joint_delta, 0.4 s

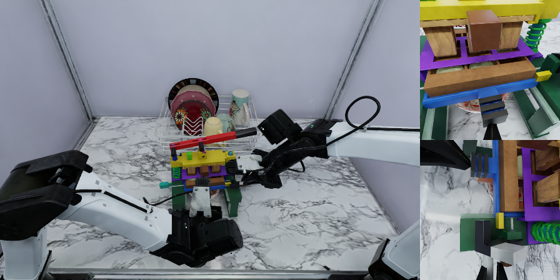R joints 44 89 64 -36 -16 -52, 237 -105 142, 14 53 -84, 97 11 24, 8. L joints -84 114 64 -9 -65 -60, 195 13 100, 93 -12 -35, -11 -99 5, 0. Camera -186 11 652, 77 -1 -64, 0 -100 2

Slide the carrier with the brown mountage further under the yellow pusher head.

R500500500500500500492 L525481489553513540500
